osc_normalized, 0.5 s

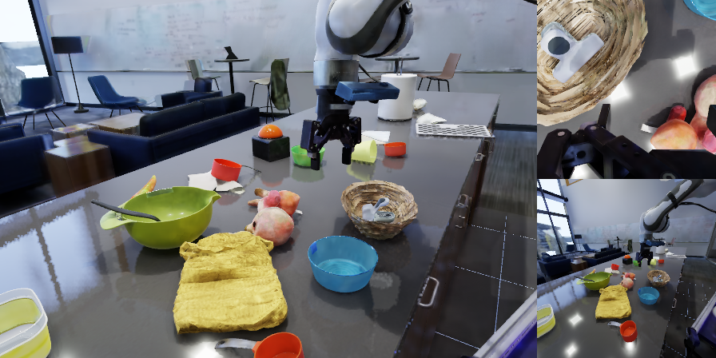R 450 166 144, -8 9 -99, 6 99 9, 84. Camera -28 686 399, 75 -55 -37, -60 -80 -4

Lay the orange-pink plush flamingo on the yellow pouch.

[0.238, 0.372, 0.017, -0.088, -0.048, -0.510, -1.00]
